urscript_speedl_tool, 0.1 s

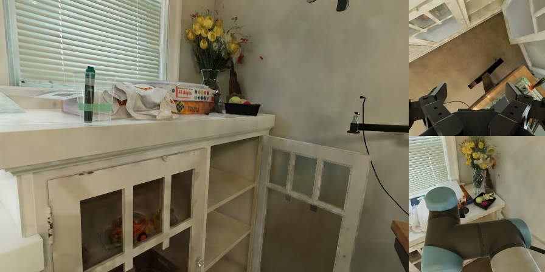R 252 -212 534, -2 100 5, 92 0 40, 85. Camera 466, 1 17 98, 100 -6 0

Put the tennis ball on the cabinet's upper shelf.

speedl(in_tool([0.244, 0.096, 0.091, 0.03, 0.18, 0.04]), a=5)
rq_move(0)
